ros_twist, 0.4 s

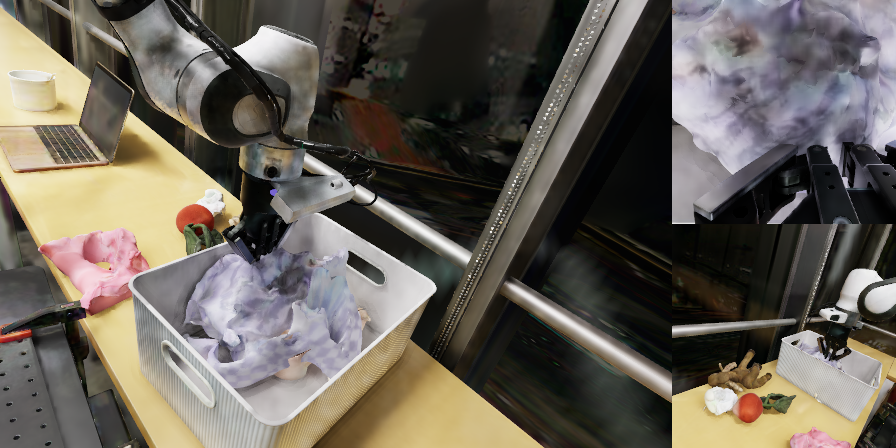R 589 38 141, 0 -1 -100, -97 -26 0, 13. Camera 299 -412 538, 61 63 -48, 78 -59 22

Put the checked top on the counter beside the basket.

twist: {linear: {x: -0.004, y: -0.001, z: 0.251}, angular: {x: 0.00, y: 0.00, z: 0.00}}
gripper: {position: 0.000}
